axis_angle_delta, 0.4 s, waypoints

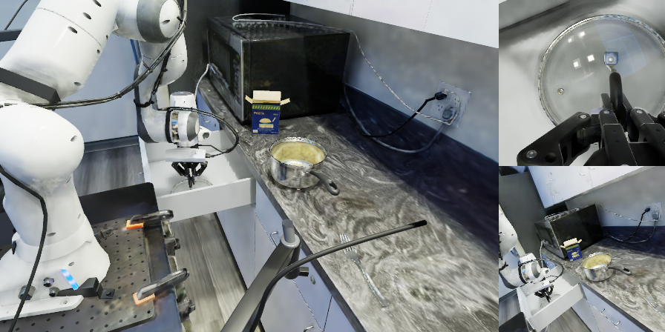R 344 429 -115, 0 0 -100, -92 40 1, 13. Camera 180 -556 582, 32 78 -54, 93 -38 0

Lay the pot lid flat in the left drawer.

position: 0.0 -0.1 0.2; gripper: 3.8
